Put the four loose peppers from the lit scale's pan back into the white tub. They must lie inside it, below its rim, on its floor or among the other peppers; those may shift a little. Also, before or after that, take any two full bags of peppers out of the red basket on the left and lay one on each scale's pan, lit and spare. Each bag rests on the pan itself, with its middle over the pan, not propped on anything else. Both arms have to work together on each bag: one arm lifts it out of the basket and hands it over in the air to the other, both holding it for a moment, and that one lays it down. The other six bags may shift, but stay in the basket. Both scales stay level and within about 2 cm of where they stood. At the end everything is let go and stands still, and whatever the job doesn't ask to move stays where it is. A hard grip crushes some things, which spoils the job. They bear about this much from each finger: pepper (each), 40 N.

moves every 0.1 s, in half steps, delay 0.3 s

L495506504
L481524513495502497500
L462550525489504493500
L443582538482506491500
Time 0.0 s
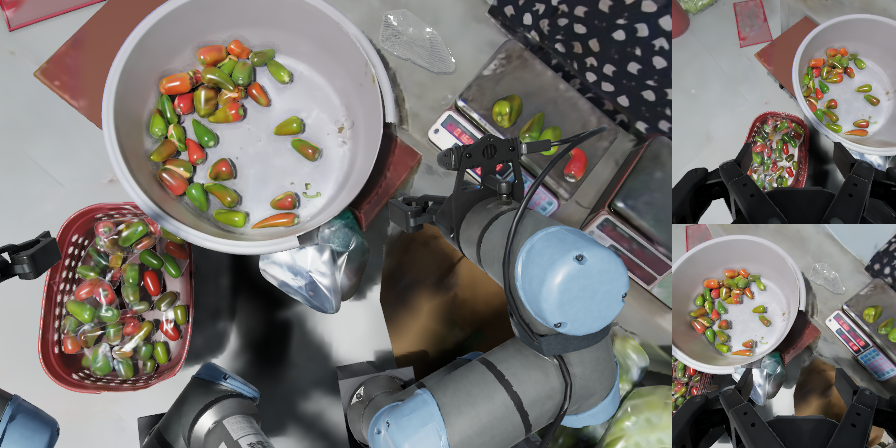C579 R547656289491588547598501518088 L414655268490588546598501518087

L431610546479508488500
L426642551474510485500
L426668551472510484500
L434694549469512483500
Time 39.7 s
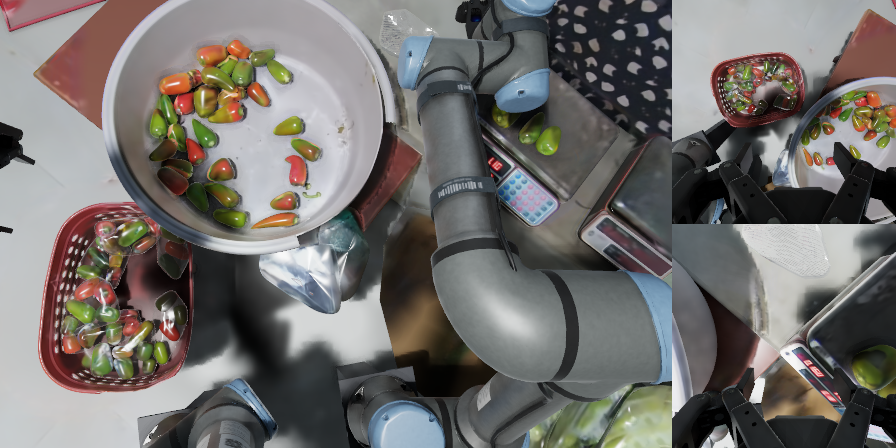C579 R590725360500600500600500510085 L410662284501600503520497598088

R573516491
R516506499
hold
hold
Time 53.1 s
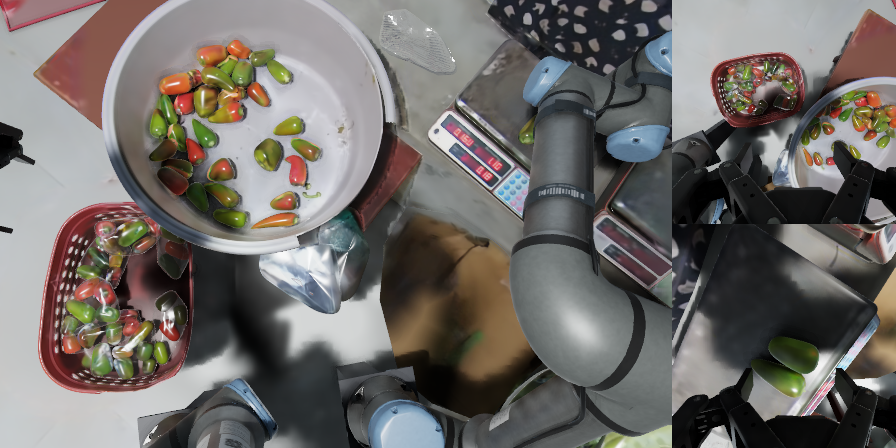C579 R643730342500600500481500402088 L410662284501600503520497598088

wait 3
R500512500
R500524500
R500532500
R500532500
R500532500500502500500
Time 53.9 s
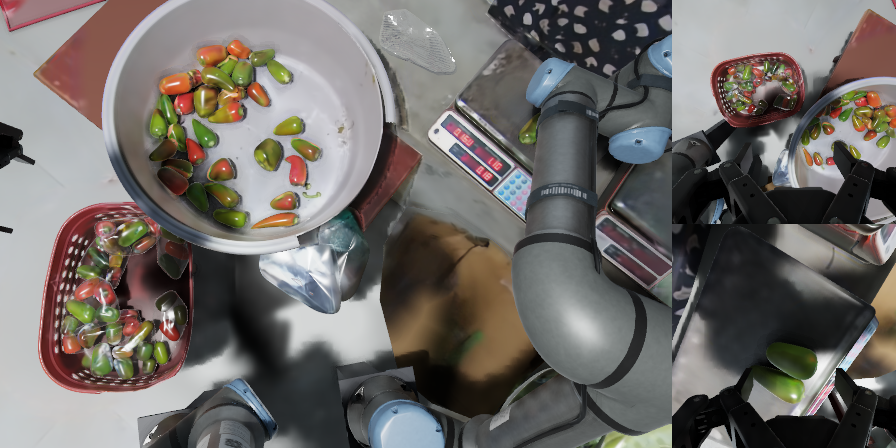C579 R644732341500600500480499402088 L410662284501600503520497598088

R501532502
R500532500
R500532500
R500526500
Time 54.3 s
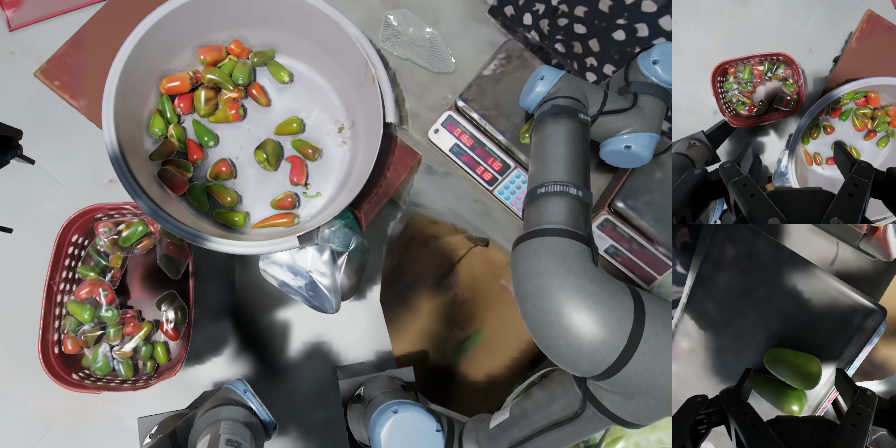C579 R644737341500600500479499402088 L410662284501600503520497598088

R501520502
R500512500500500500460
R500506500500500500460
R500502500500500500460
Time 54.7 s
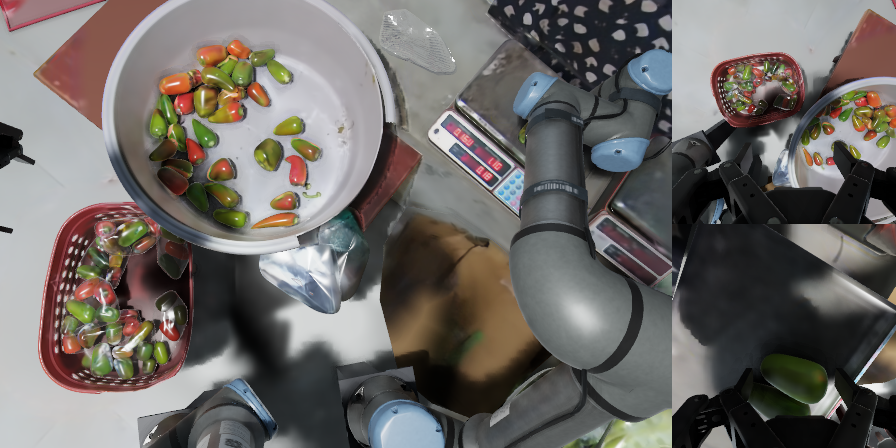C579 R644742341500600500479499402088 L410662284501600503520497598088

R501500502502500499460
R501500502502500499460
R500500500500500500460
hold
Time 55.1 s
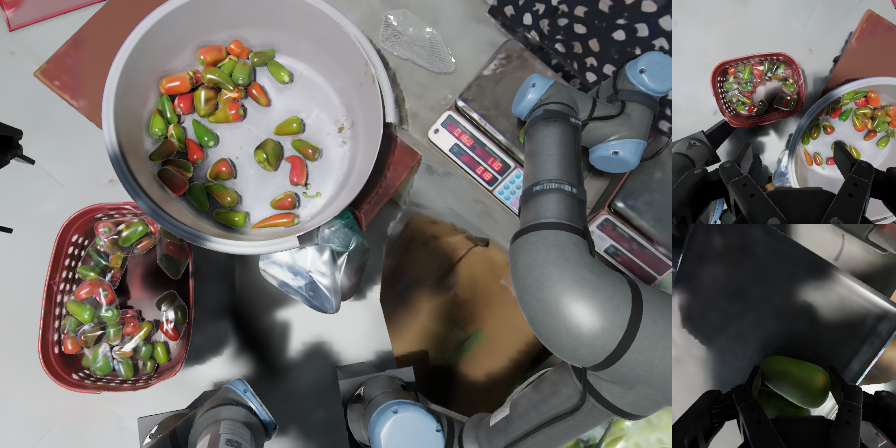C579 R644744341500600500479499402074 L410662284501600503520497598088

hold
hold
hold
R500488500
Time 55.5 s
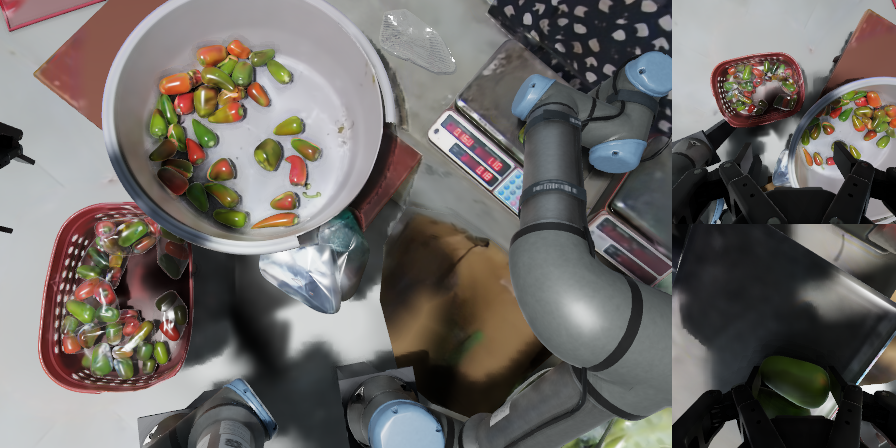C579 R644744341500600500479499402074 L410662284501600503520497598088

R500476500
R500478500
R501474502
R500472500
R500474500
R500474500
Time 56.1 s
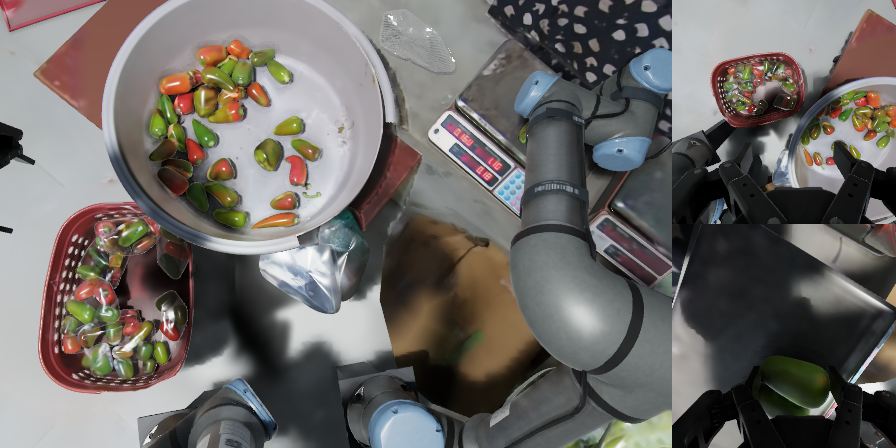C579 R644741341500600499479499402074 L410662284501600503520497598088

R500470500
R500474500
R500476500
R500472500
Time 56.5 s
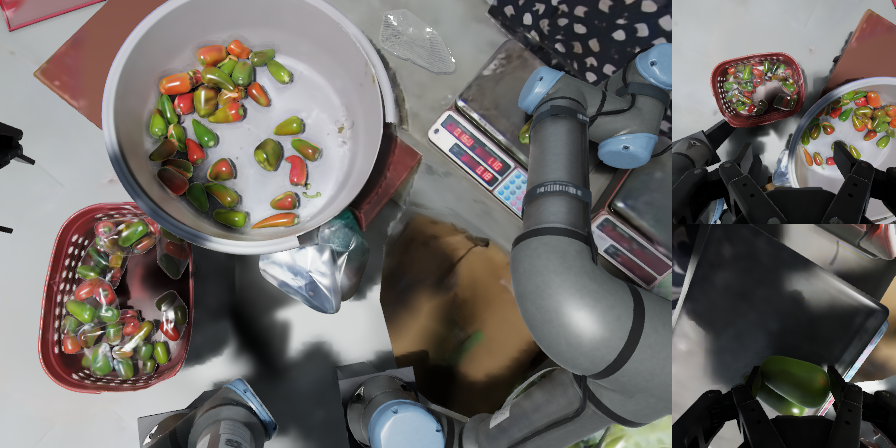C579 R644737341500600499479499402074 L410662284501600503520497598088

R500474500
R500486500
R500496500
hold
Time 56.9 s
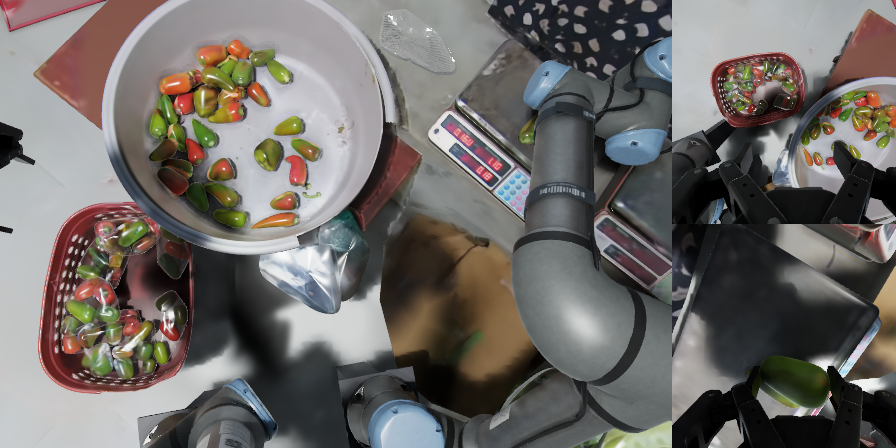C579 R644733341500600499479499402074 L410662284501600503520497598088

hold
hold
hold
hold
hold
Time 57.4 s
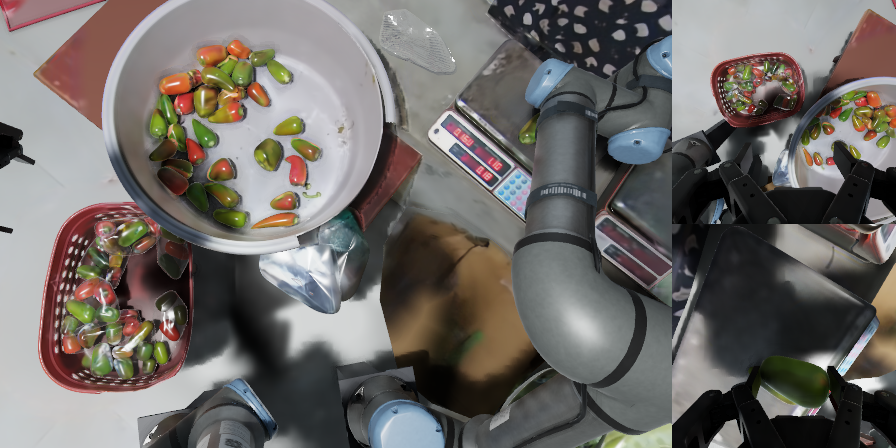C579 R644731341500600500479499402074 L410662284501600503520497598088

R487498506500498500490
R447490524500486500490
R385478548500470500490
R321468565500452500490
R271462567500440500490
R228456557500428500490
R199452540500422500490
R304468518500448500490
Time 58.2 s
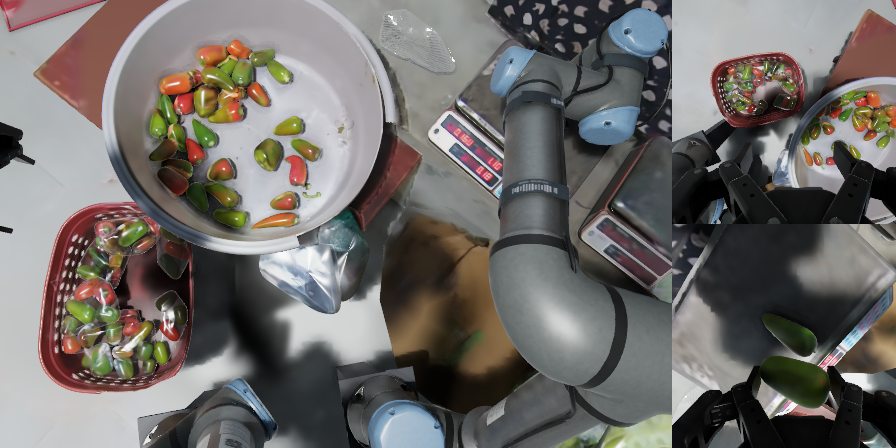C579 R622727350500600500500500400074 L410662284501600503520497598088

R298470499500446500490
R264466480500436500490
R292470482500444500490
R309470464500448500490
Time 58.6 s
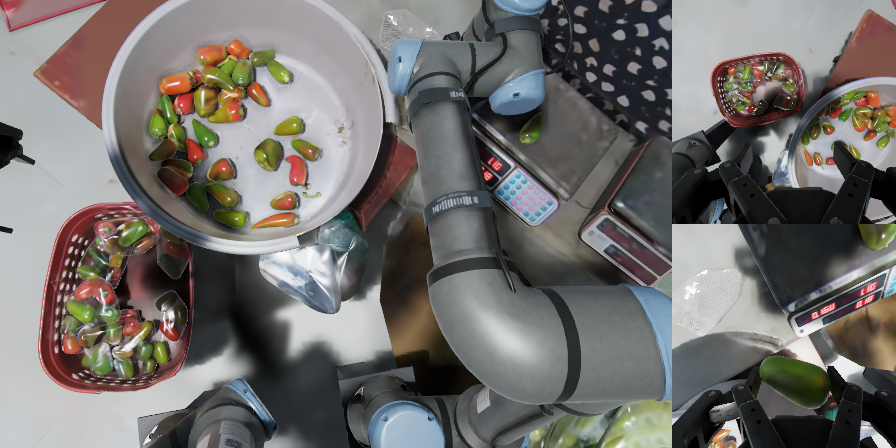C579 R577719357500600500540500408074 L410662284501600503520497598088

R293470441500440500490
R235460412500422500490
R280466406499432498490
R323474411499444498490
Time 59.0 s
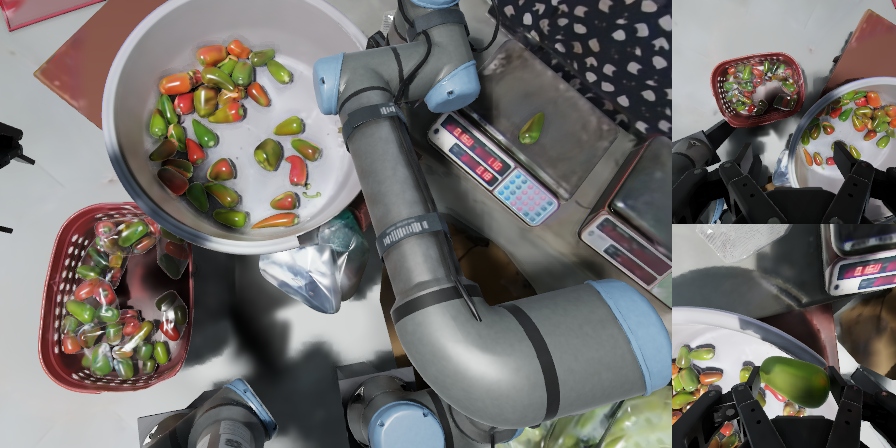C579 R538713352500600500570500429074 L410662284501600503520497598088

R370482425500456500490
R423490452500472500490
R467496477498488501490
R492502494
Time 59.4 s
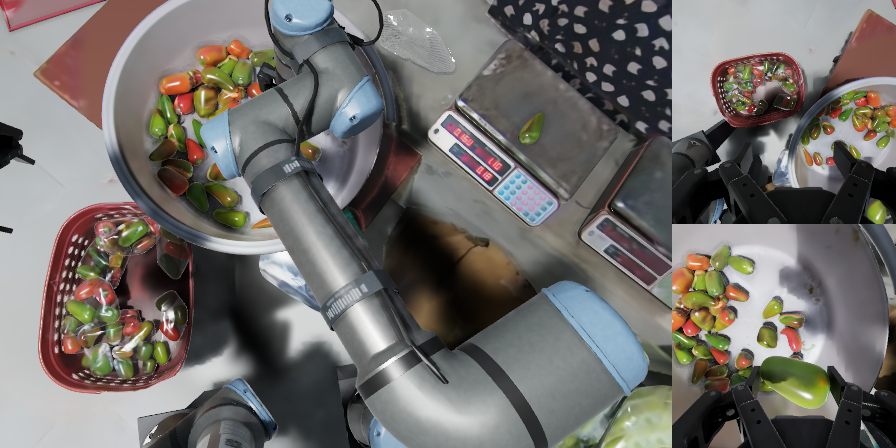C579 R499707336500600500593500463074 L410662284501600503520497598088

hold
hold
hold
hold
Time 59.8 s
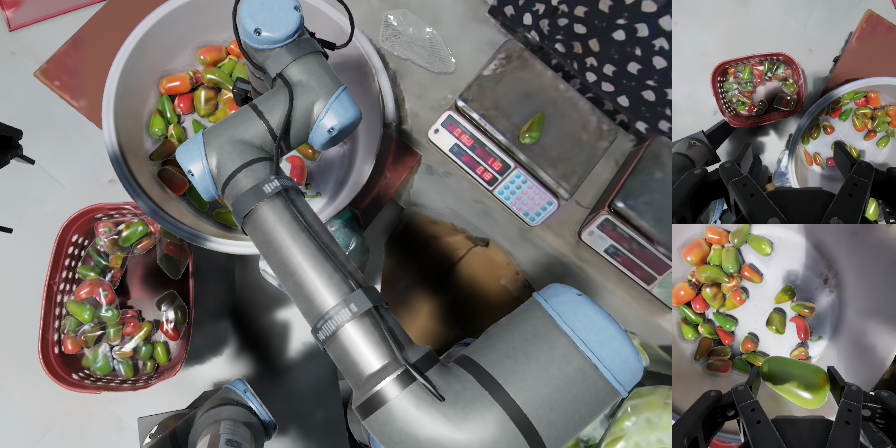C579 R492705332500600500596500472074 L410662284501600503520497598088

R494516502
R480558504500496500490
R463616502500492500490
R450668495500488500490
R450696483500486500490
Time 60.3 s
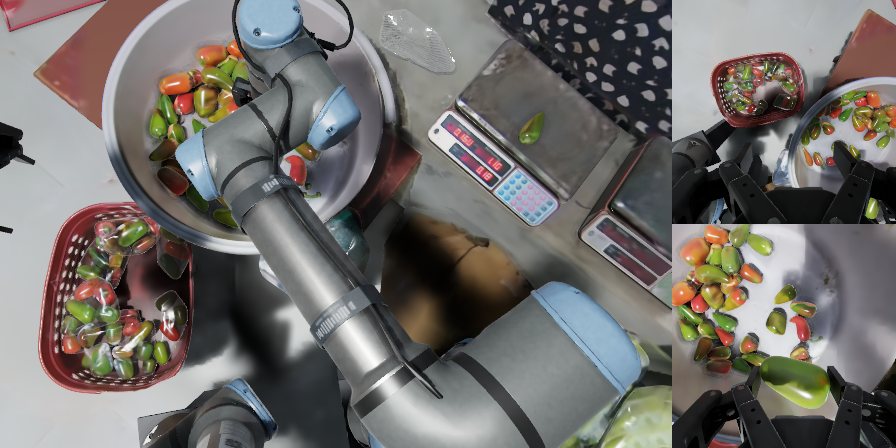C579 R492708332500600500596500472074 L410662284501600503520497598088

R458708469499484498490
R469700456499484498490
R481676449499486498490
R491636453500490500490
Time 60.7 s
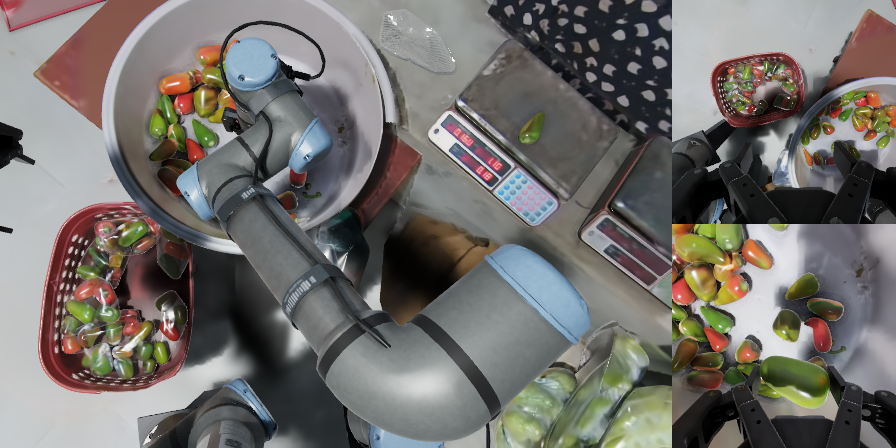C579 R484737331500600500598500479074 L410662284501600503520497598088

R498584467500494500490
R499538484
R498510494
hold
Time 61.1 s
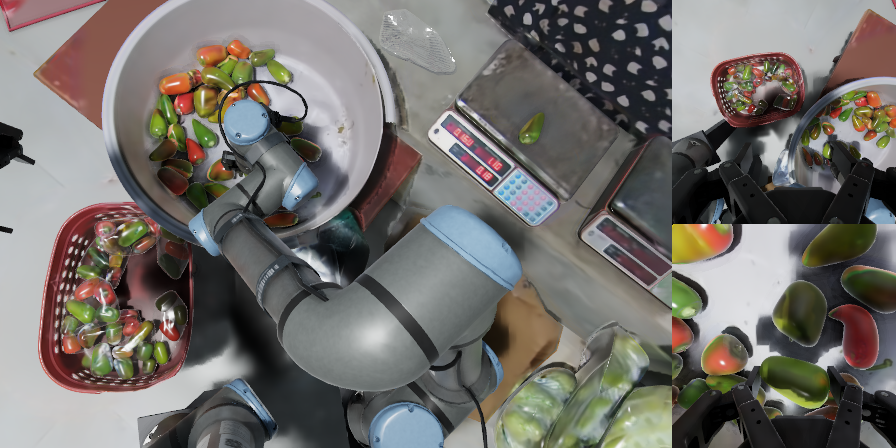C579 R480767323500600500599500487074 L410662284501600503520497598088

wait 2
R499506498
R500510500
R502512499
R502510499
R502506499500500500515
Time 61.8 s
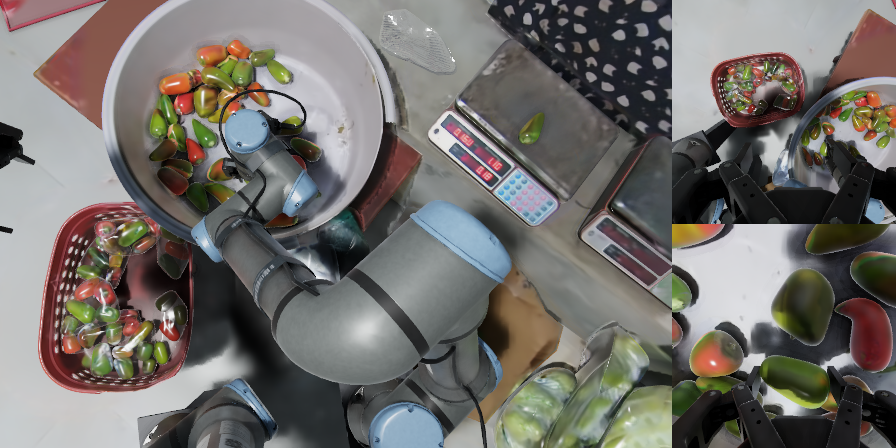C579 R480771321500600500599500487074 L410662284501600503520497598088

R500502500500500500515
R500498500500500500515
R500498500500500500513
R500486500
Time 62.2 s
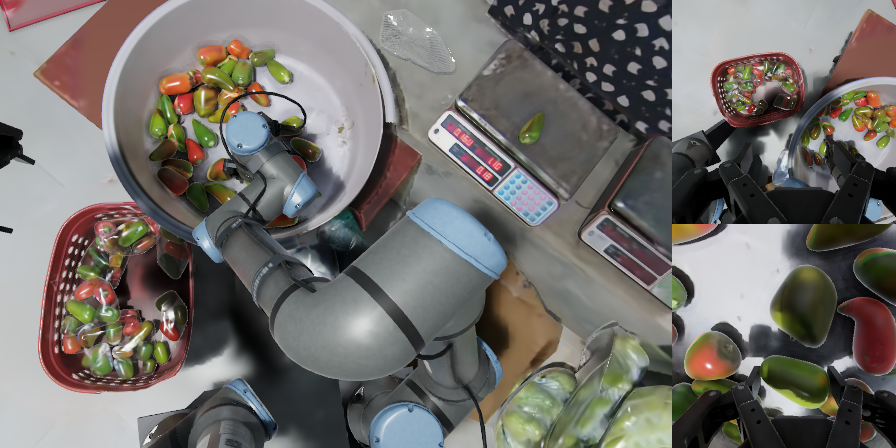C579 R480772321500600500599500487075 L410662284501600503520497598088

R500474500
R501476502
R499476503
R499474503
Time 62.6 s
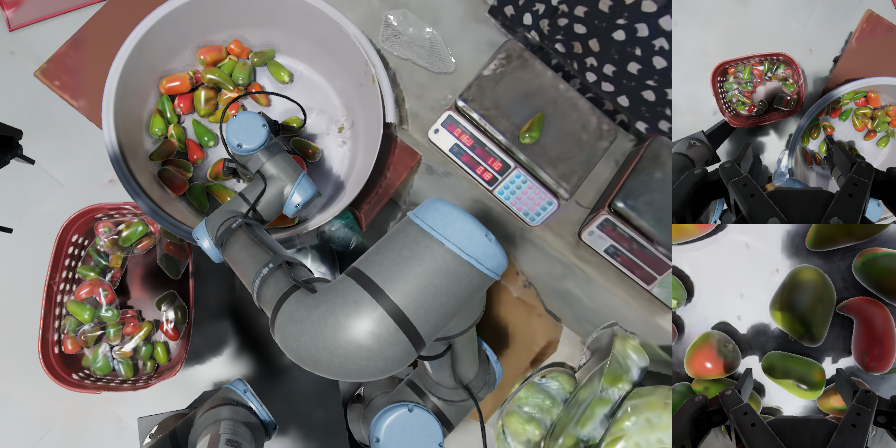C579 R480771321500600500599500487088 L410662284501600503520497598088

R498476501
R500476500
R500474500
R499476503
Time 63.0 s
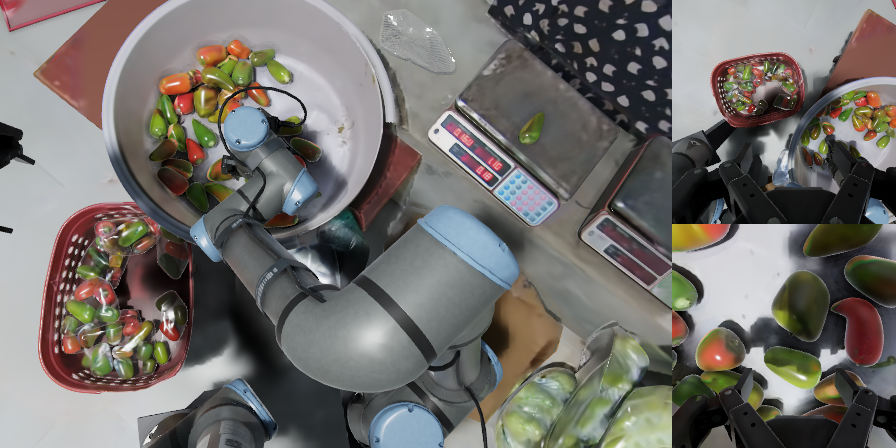C579 R480767321500600500599500488088 L410662284501600503520497598088

R499488503
hold
hold
hold
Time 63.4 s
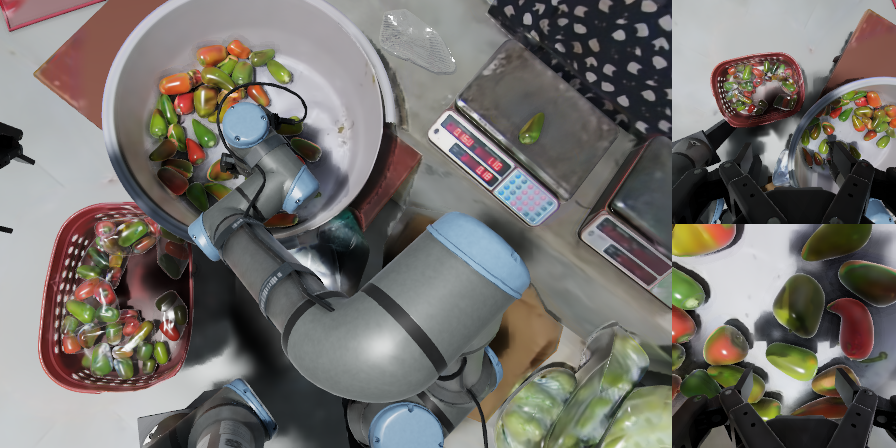C579 R480763321500600500599500487088 L410662284501600503520497598088

R511488515
R545458553500506500500
R596414599500514500500
R650370630500520500500
R693342634500522500500
R720330617501524502500
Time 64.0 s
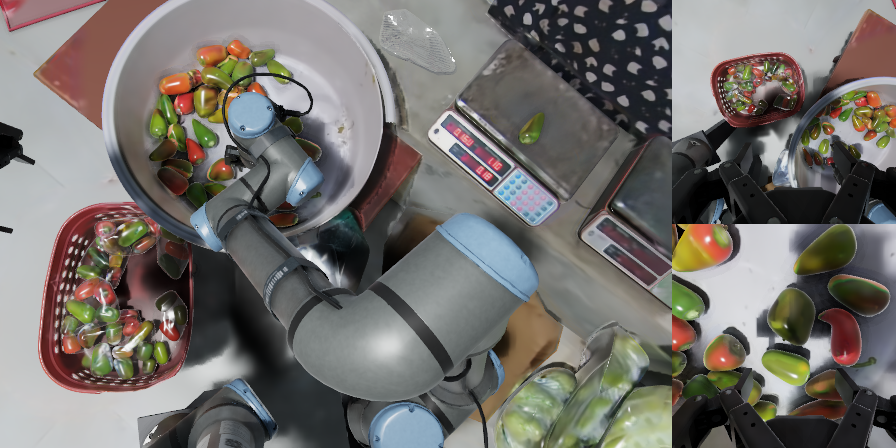C579 R485758327500600500599500485088 L410662284501600503520497598088

R720336586501522502500
R688362552502518499500
R626406526502512499500
R558458509
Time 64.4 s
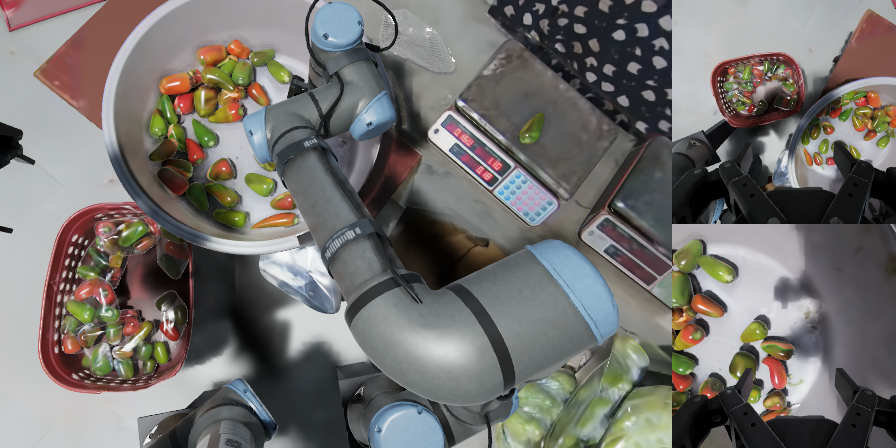C579 R520730350500600499596500471088 L410662284501600503520497598088

R515488501
hold
hold
hold
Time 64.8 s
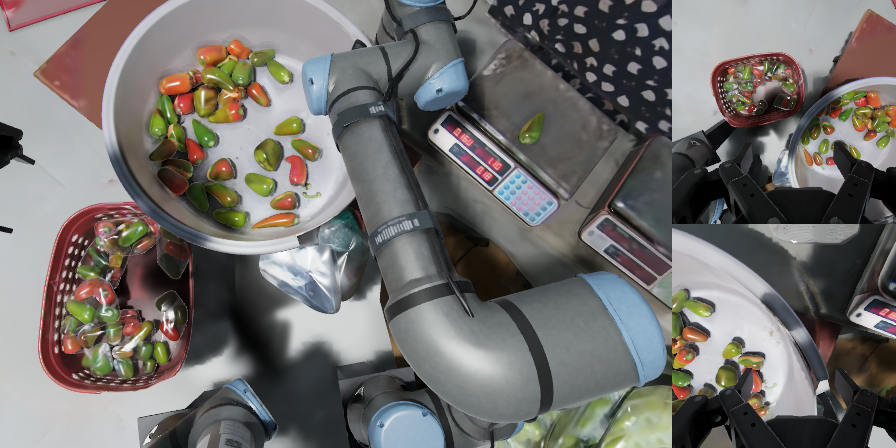C579 R541715355500600500594500465088 L410662284501600503520497598088

R523504505
R588514518500508500500
R681530527500516500500
R762546523500524500500
R812556503498528501500
R706538493498520501500
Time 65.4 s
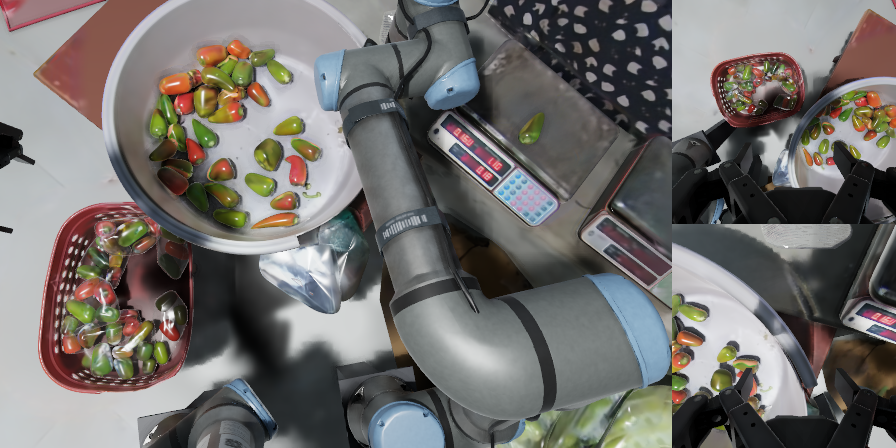C579 R551716356500600500593500462088 L410662284501600503520497598088

R708538474500518500500
R717540454500518500500
R756548435500522500500
R663532451500514500500
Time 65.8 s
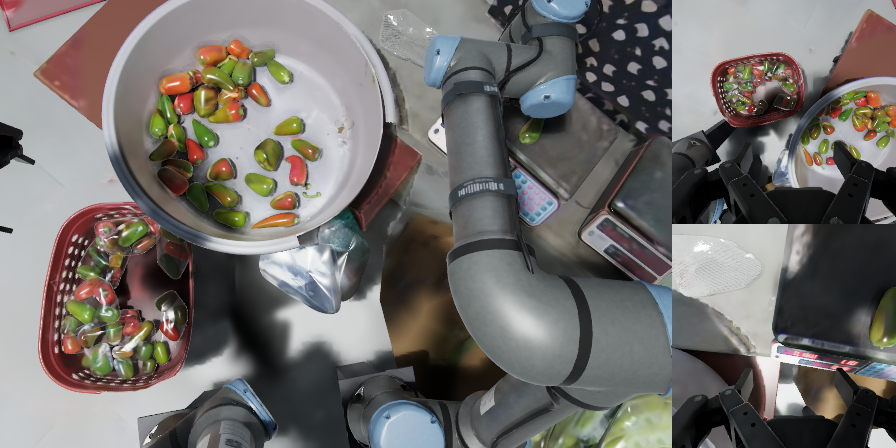C579 R597724357500600500586500449088 L410662284501600503520497598088

R572516476500506500500
R518506496
hold
hold
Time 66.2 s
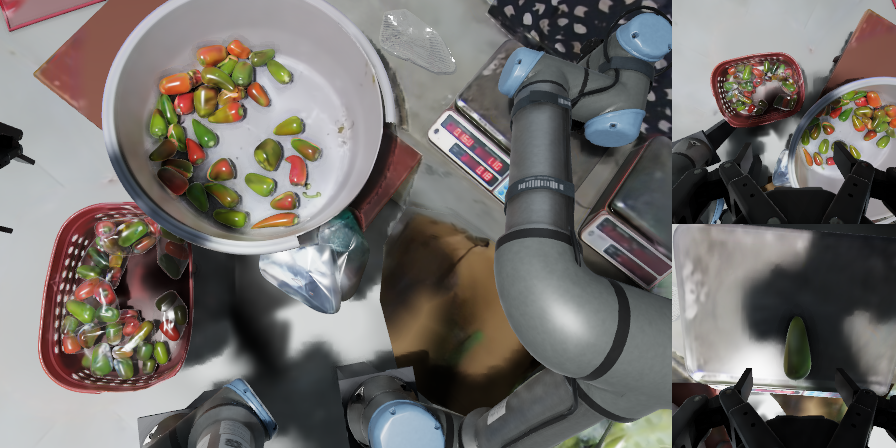C579 R633730348500600500580500440088 L410662284501600503520497598088

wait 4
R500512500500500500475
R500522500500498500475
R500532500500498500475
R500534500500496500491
